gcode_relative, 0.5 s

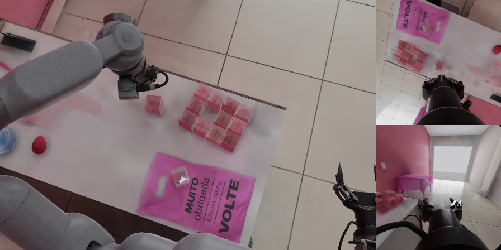R 420 -332 147, 94 23 -27, 25 -97 2, 88. L 445 268 162, 13 -1 -99, -39 92 -6, 1. Camera 104 26 1110, 28 9 -96, 32 -95 0

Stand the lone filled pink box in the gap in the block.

T2 G91 G1 X-7.5 Y3.2 Z-31.9 A-1.0 B0.1 C-6.3 S19.5
